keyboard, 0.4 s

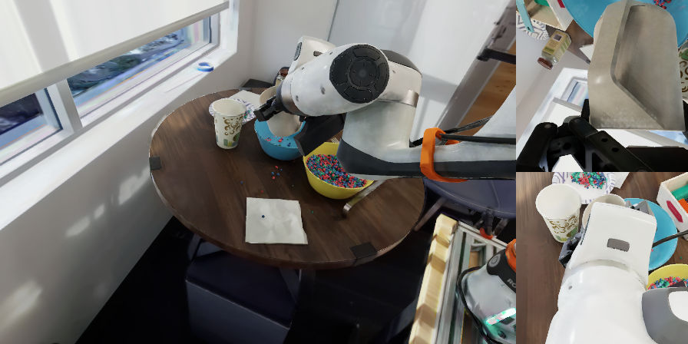R 79 303 612, -16 56 82, -77 45 -46, 79. Camera 471, 8 65 76, 99 -12 0

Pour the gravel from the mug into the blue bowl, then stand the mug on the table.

> a41 f21 s38 k7 e4 j15 x41
